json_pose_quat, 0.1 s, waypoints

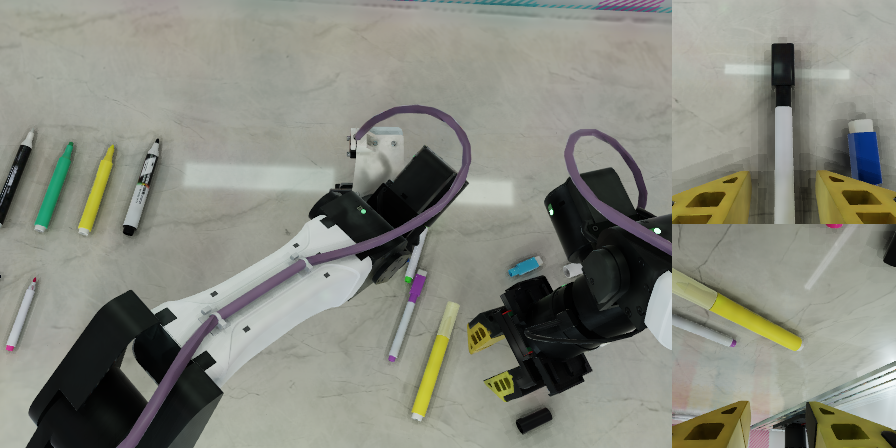R 253 -147 97, -22 46 -86, -91 -42 0, 27. L 460 -28 13, 59 4 -80, 4 -100 -2, 32. Camera 149 3 755, 35 1 -94, 4 -100 0
{"right": {"position": [0.253, -0.147, 0.097], "rotation": [0.141, -0.813, 0.519, 0.225], "gripper": 0.027}, "left": {"position": [0.460, -0.028, 0.013], "rotation": [0.015, -0.949, -0.019, -0.314], "gripper": 0.032}}

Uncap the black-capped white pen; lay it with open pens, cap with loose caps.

{"right": {"position": [0.252, -0.147, 0.097], "rotation": [0.138, -0.814, 0.519, 0.221], "gripper": 0.028}, "left": {"position": [0.459, -0.027, 0.011], "rotation": [0.010, -0.950, -0.012, -0.311]}}
